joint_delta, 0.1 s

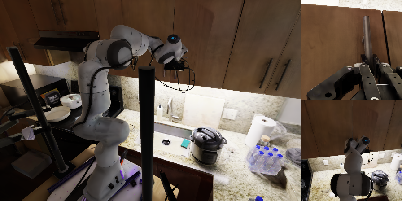R joints 18 3 -27 -108 38 151 -47, 729 -73 875, 72 17 -67, -23 97 0, 13. Camera -332 -444 1182, 77 43 -48, 49 -87 0

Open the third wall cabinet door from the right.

R497483501483504497484487
